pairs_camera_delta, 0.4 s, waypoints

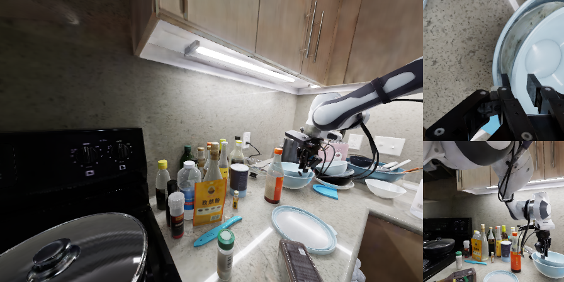R 450 134 652, -7 94 33, -4 -33 94, 26. Camera 393, 3 -98 -21

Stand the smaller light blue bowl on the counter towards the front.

position x=+3 y=+21 z=+10 rotation rx=+0.1 ry=-0.7 rz=-0.8 grip=+1
